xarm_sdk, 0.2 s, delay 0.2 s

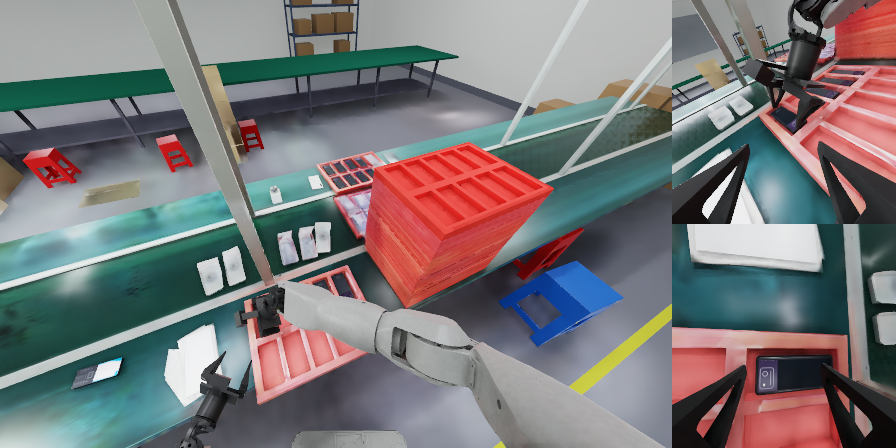R 463 328 61, -3 53 -85, 90 38 20, 87. L 330 354 115, 96 -18 -24, -24 -93 -28, 80. Base. Camera 158 59 883, 69 0 -72, 0 -100 0
right.set_servo_cartesian([463.5, 328.2, 60.8, 166.6, -29.1, 119.7])
right.set_gripper_position(819)
left.set_servo_cartesian([329.6, 354.3, 114.7, -130.6, -68.7, -61.9])
left.set_gripper_position(752)
base.move(0.0, 0.0, 0.0)

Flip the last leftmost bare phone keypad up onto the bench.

right.set_servo_cartesian([463.5, 328.3, 60.9, 166.6, -29.0, 119.7])
right.set_gripper_position(815)
left.set_servo_cartesian([330.5, 284.7, 81.2, -174.8, -60.9, -5.5])
left.set_gripper_position(760)
base.move(-0.1, 0.2, 0.0)
